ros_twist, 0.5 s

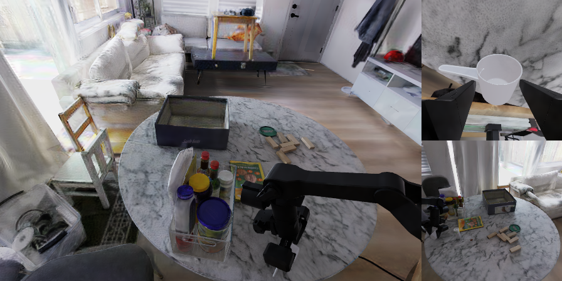R 331 95 28, -39 -11 -91, 28 -96 0, 63. Camera 300 447 595, 59 -52 -63, -62 -78 6

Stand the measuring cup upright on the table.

twist: {linear: {x: 0.003, y: 0.000, z: -0.002}, angular: {x: 0.01, y: -0.01, z: 0.00}}
gripper: {position: 0.048}
